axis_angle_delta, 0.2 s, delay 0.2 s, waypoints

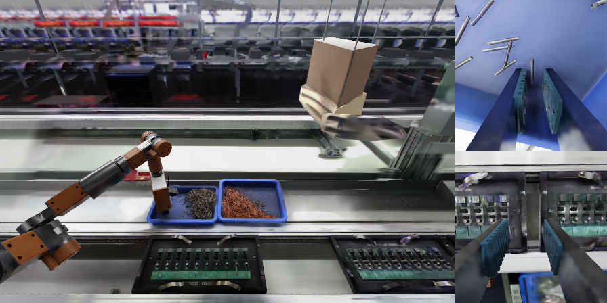R 394 -682 111, 26 0 -96, 0 -100 0, 33. L 607 225 18, 0 0 -100, -93 -36 0, 14. Base. Camera 53 2 607, 85 -1 -53, -1 -100 0

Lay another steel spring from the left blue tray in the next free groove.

right position: 0.0 0.0 0.0; rotation: 0.95 -0.13 0.29 0.5; gripper: 3.4
left position: 0.0 0.0 0.0; rotation: -0.77 0.43 0.47 0.5; gripper: 1.4
base: 0.0 0.0 0.0
